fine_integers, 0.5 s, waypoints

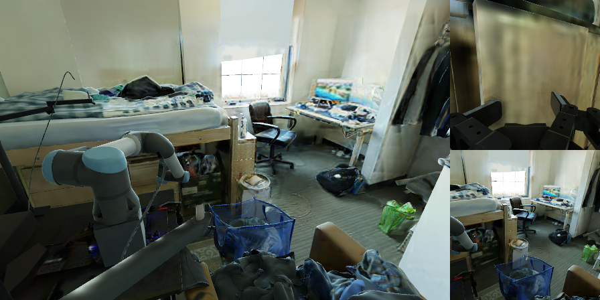R 876 -243 657, 84 -3 -55, -55 2 -84, 68. Camera -711 -129 1434, 85 -35 -39, -38 -93 0
87649,-24300,65724,-15975,16555,-8952,6780

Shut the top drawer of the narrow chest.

87607,-23914,65226,-15990,16558,-8907,6791
